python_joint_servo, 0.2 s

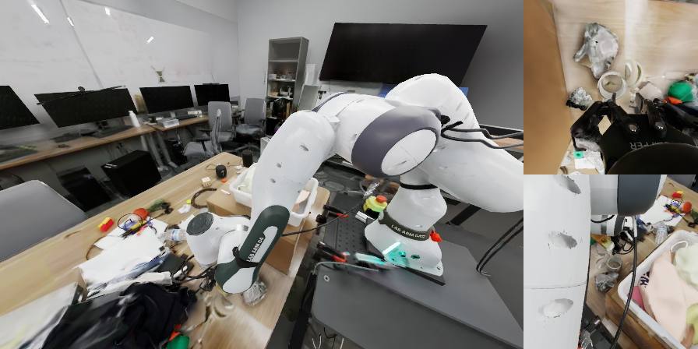R joints 38 57 -1 -97 1 153 36, 510 383 129, -2 1 -100, -2 100 1, 42. Camera 272 515 789, 39 -72 -58, -87 -49 2
arm.servo_j([0.658, 0.989, -0.021, -1.693, 0.023, 2.662, 0.624])
arm.gripper.move(0.042)

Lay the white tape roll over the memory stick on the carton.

arm.servo_j([0.698, 1.055, -0.048, -1.621, 0.016, 2.667, 0.674])
